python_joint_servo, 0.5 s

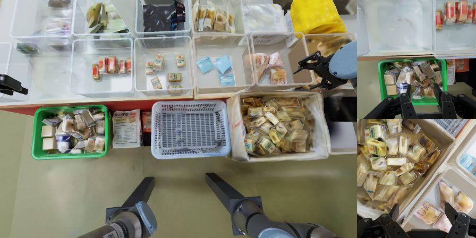R joints -98 -110 -83 -77 90 -135, 606 -516 226, 0 0 -100, 80 60 0, 87. L joints -53 -110 -76 -84 90 37, 588 585 272, 0 0 -100, 0 -100 0, 47. Camera 381 37 728, 17 -4 -98, -6 -100 3
right.servo_j([-1.702, -1.923, -1.447, -1.343, 1.569, -2.348])
right.gripper.move(0.087)
left.servo_j([-0.922, -1.927, -1.321, -1.464, 1.571, 0.644])
left.gripper.move(0.047)

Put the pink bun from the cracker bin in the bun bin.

finish()
